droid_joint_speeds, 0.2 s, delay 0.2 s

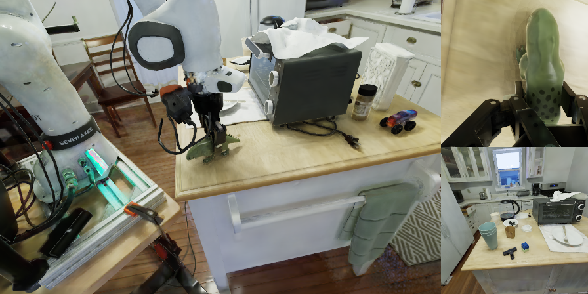R joints -16 3 -30 -160 2 162 -27, 254 -274 36, -1 1 -100, 35 94 1, 42. Camera -43 -640 396, 51 59 -62, 69 -71 -11

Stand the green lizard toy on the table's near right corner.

[0.00, 0.00, 0.00, 0.00, -0.01, 0.00, 0.01, 0.97]
